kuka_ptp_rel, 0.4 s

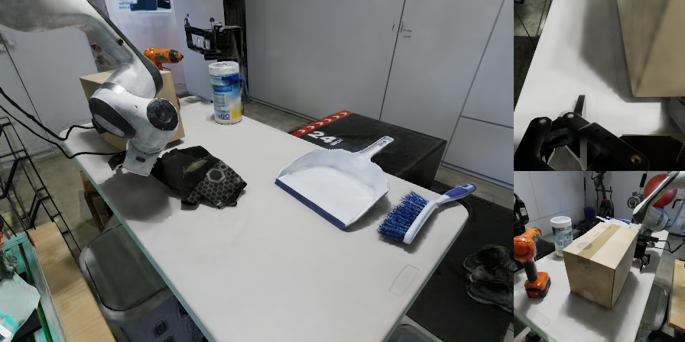R joints 29 5 -20 -149 76 126 32, 388 210 7, -3 77 -63, 100 3 0, 88. Camera 165 -593 434, 57 62 -54, 73 -69 -3

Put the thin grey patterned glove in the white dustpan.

PTP_REL {A1 -0.23, A2 -1.48, A3 -0.86, A4 -0.66, A5 -3.71, A6 1.74, A7 2.12}
